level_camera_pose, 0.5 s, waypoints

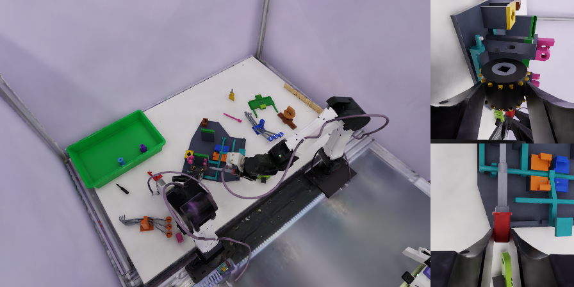R 96 984 515, -67 68 31, 18 -26 95, 20. L -85 988 498, 3 27 96, 9 -96 27, 56. Camera 1055, 0 83 55, 100 0 0
R524746379433568531518474595020 L479747375503527596509404527056

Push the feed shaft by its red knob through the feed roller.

R524746379433568531518474595000 L478746377499526597508404526015
